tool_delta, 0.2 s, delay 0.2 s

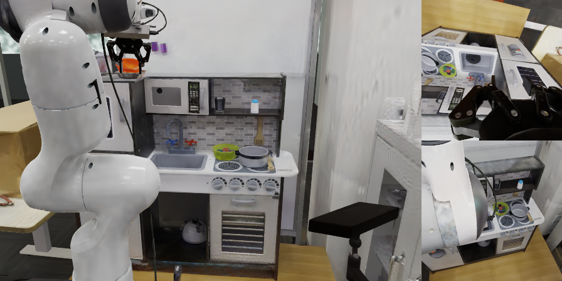R -266 113 1130, -9 94 34, -100 -8 -5, 58. Camera 537, 0 30 95, 100 0 0

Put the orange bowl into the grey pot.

R391549487504478496484
